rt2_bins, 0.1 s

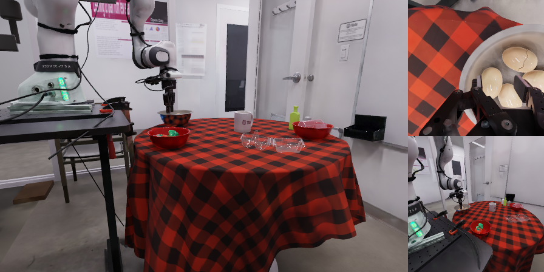R 448 207 85, 0 0 -100, 54 84 0, 52. Camera 128 -961 248, 39 89 -24, 91 -41 0

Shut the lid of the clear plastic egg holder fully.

0 135 110 134 127 127 127 146
